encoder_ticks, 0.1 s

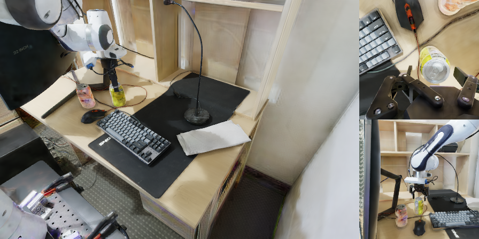R joints 9 39 21 -96 -18 131 70, 608 306 109, 0 0 -100, 55 83 0, 88. Camera 96 -457 623, 62 44 -65, 58 -81 0
2149,2487,2282,956,1842,3544,2840,88

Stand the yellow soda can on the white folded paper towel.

2155,2507,2278,967,1837,3552,2844,88
